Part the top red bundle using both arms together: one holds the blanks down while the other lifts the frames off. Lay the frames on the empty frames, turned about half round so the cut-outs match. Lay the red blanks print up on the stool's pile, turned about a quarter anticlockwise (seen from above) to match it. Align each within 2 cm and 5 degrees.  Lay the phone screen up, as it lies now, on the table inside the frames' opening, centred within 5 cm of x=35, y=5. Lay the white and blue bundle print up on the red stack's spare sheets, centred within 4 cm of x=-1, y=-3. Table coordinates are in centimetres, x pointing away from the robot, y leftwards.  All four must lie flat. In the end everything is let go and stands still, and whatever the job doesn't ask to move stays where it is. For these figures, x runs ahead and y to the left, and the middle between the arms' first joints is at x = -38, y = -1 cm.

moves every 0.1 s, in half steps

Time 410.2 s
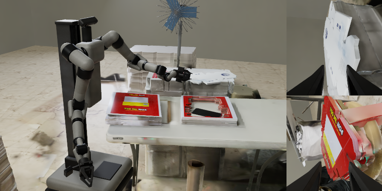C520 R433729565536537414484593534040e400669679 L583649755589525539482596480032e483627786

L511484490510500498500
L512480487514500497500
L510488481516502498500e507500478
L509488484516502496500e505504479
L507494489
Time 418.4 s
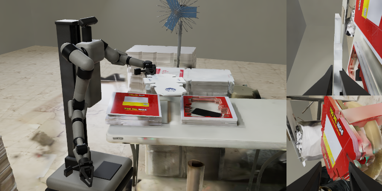C520 R433729565536537414484593534040e400669679 L512639725507501400497600501007e445629821

L454492496505526492494
L446490499507532491494
L454490498508526493494e509504495
L463490492509524495494e514498497
L457494488515528499494
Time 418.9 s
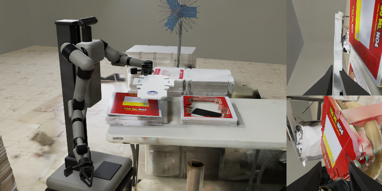C520 R433729565536537414484593534040e400669679 L500640725486506401498600507007e446630820

L452522486523530500494
L467548485527522498494
L478554487525516497494
L493536492521510492494
L506526498521504488494
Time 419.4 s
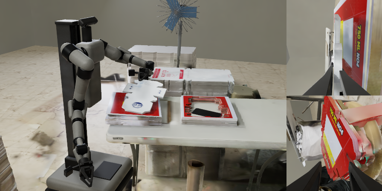C520 R433729565536537414484593534040e400669679 L493647722472519406498598521007e452624821

L504538500525502487494e508492499
L503548503529502487493e506496500
L503550503531502486493
L504558505533502486492
L503562507536504487491
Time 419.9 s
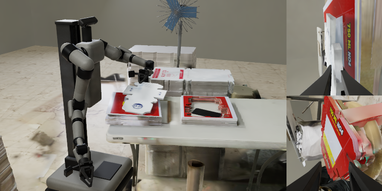C520 R433729565536537414484593534040e400669679 L493652721473531409501595531012e453622821

L503568509537504486490
L504552511531504486515
L502538512521504488514
L504526511515502490511e500502500
L506506504507502495500
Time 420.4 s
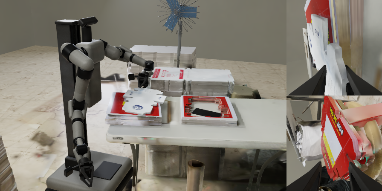C520 R433729565536537414484593534040e400669679 L493661722474544414505590544026e454621821

L505502502505502496500
L505502502504502494500
L503502503504502494500
hold
hold
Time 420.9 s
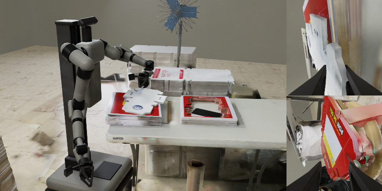C520 R433729565536537414484593534040e400669679 L493661723474545415507589545026e454621821

L503498514
L508496527
L511500536
L508502538
L509498535
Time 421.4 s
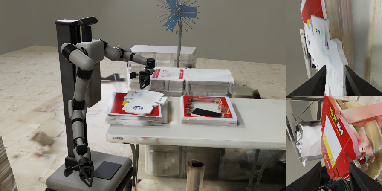C520 R433729565536537414484593534040e400669679 L495660729474548416510588547026e453621822

L509498535
L505458519497498503500
L500418506495496504500
L496450501
L493500503
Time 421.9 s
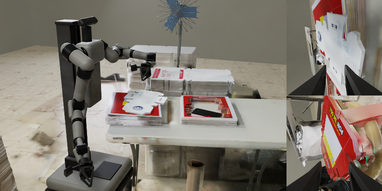C520 R433729565536537414484593534040e400669679 L497647733475545414509589544026e450619823

L493520505504500505500
L499508503
L499506503
L501506502
L501506502
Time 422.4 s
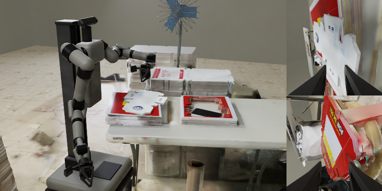C520 R433729565536537414484593534040e400669679 L497649733474546415508589545026e450619823

hold
hold
hold
hold
hold
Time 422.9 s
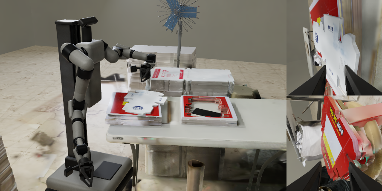C520 R433729565536537414484593534040e400669679 L497649733474546415508589546026e450619823

hold
hold
hold
hold
hold
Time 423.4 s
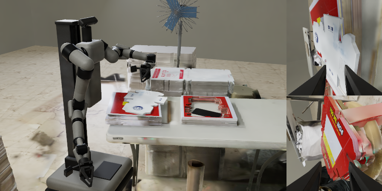C520 R433729565536537414484593534040e400669679 L497649733474546415507589546026e450619823

hold
hold
hold
hold
hold
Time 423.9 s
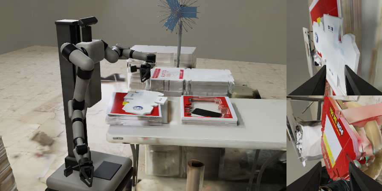C520 R433729565536537414484593534040e400669679 L497649733474546415507589546027e450619823

done
